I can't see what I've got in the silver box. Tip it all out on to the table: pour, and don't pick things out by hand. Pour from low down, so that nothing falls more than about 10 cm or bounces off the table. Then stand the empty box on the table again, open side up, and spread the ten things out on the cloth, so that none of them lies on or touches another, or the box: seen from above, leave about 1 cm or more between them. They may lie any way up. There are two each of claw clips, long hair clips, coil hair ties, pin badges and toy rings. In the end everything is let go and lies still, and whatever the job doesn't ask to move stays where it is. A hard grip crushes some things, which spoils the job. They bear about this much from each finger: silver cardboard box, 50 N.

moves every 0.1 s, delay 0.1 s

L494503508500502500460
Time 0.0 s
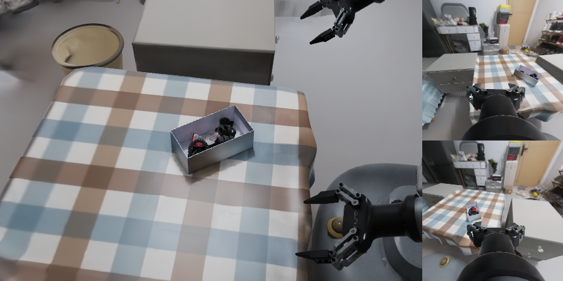C552 R554665468419558492490501600102e695580460 L533665333421557521526501596101e671590287

L488506516500504500460
L476511532500507500460
L468517543500510500460
L462519550501511500466
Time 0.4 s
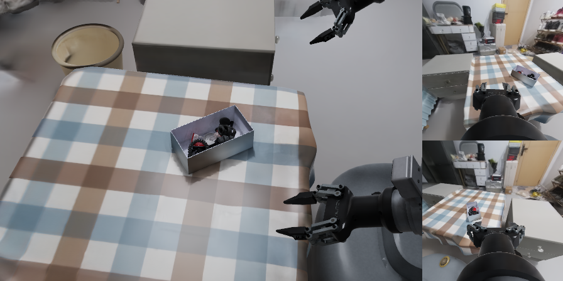C552 R554665468419558492490501600102e695580460 L526668342422557527533501594054e663598287

L462522550500512499479
L461522552500512499492
L462523552500512499500
L463524552500514499500
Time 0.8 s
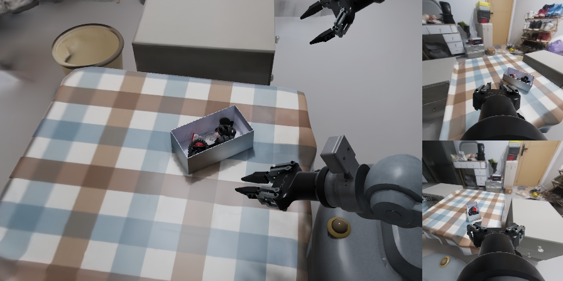C552 R554665468419558492490501600102e695580460 L509675364428557540549500587027e641614291

L462524551499516499500
L462524550499519499500
L462525550499522499500
L463525546499523500500e418499512
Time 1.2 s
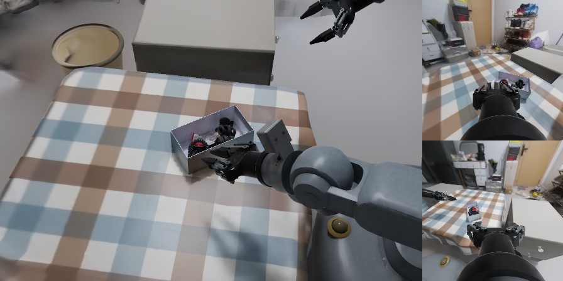C552 R554665468419558492490501600102e695580460 L493682387441556558570500571026e613621297

L465525543499522499500
L476523530498516499500
L484518519498510499500
L496513508499505498500
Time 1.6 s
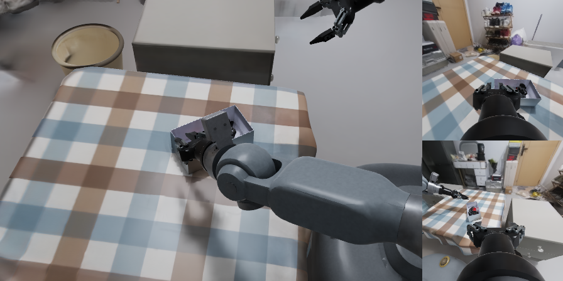C552 R554665468419558492490501600102e695580460 L480688403459556572587501549026e585620304

L498505501
L501503499
hold
hold
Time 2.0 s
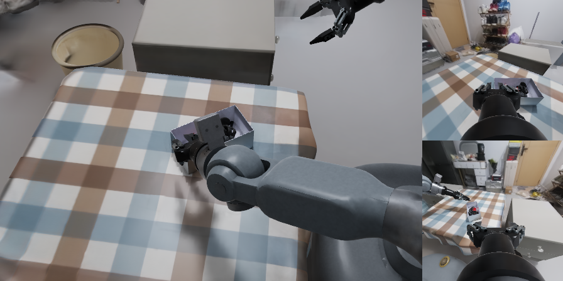C552 R554665468419558492490501600102e695580460 L479691404461557572588500547026e581619306

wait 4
L498509503
L496517506
L496525508
L495528508499499500500
L496524506499499500484
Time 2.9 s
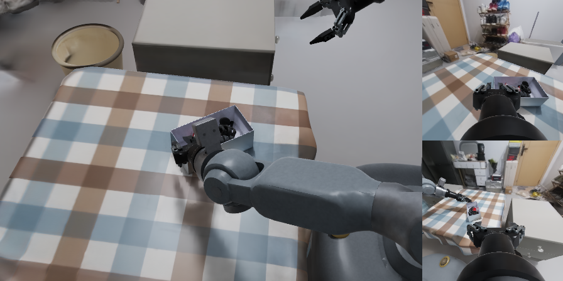C552 R554665468419558492490501600102e695580460 L477697407461556573588500547026e578619311

L498520504499499499484
L497511501499499500478e491496503
L499504500499500500486e494497498
L500502498499500500495
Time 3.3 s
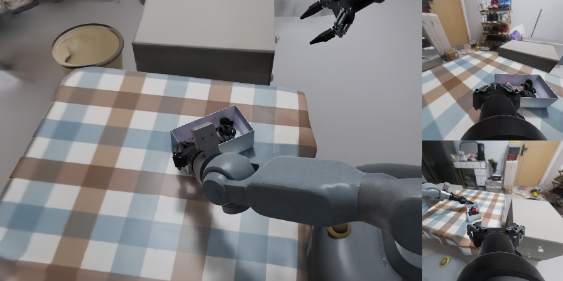C552 R554665468419558492490501600102e695580460 L476703410461557572588500548004e575618315

L499501497
L500501497
L500502497
L500495497
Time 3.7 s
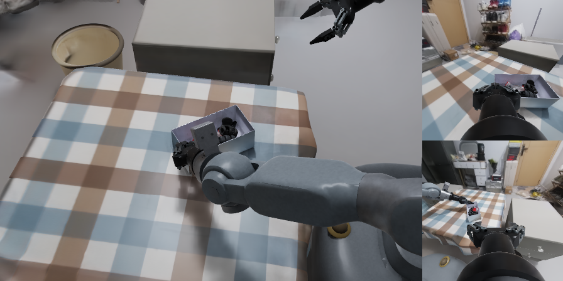C552 R554665468419558492490501600102e695580460 L476703410461557572588500547002e575618315

L500489498
L499483500
L498480504
L498486503e497497491
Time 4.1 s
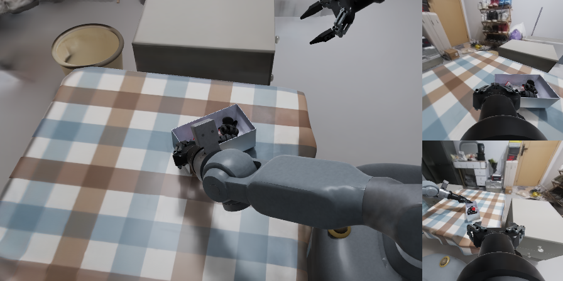C552 R554665468419558492490501600102e695580460 L477700408461558571588500548002e576618312

L499493502e496497494
L500498502
L499496503
L498496503
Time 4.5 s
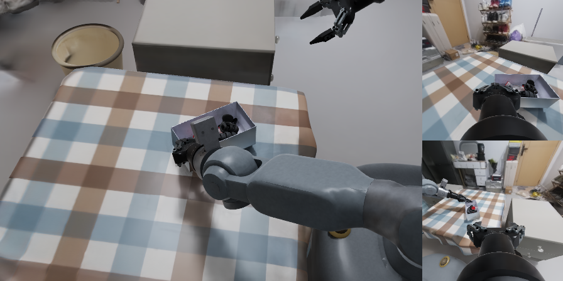C552 R554665468419558492490501600102e695580460 L477698408461558571588500548002e576617310

L498496504
L499497503
L500498502
L500499502
L500499501
